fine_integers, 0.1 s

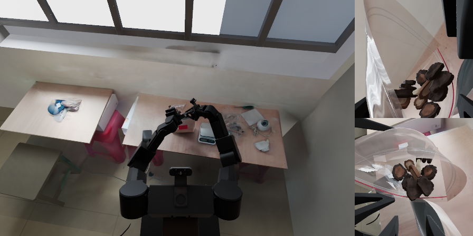R 580 -43 301, 26 82 -51, 89 -41 -21, 25. L 579 30 309, 88 -15 -45, -47 -42 -78, 79. Camera -158 6 1367, 55 1 -84, 1 -100 -1
57957,-4280,30067,-19708,-11005,-9379,2537,57902,3027,30861,-19242,13486,-13053,7906

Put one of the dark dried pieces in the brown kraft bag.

57981,-3339,29218,-19672,-10955,-9184,2597,57730,3396,30484,-19787,13329,-13222,4179
